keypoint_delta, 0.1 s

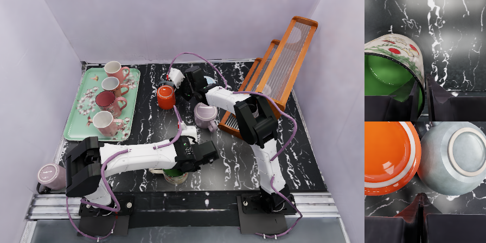R -15 795 628, -60 59 54, 47 -29 84, 0. L 18 766 263, 3 88 48, 100 -5 2, 9. Camera 852, -1 86 51, 100 1 0

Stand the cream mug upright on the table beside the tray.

R497505523501501498501501498 L501501501535502494473505495
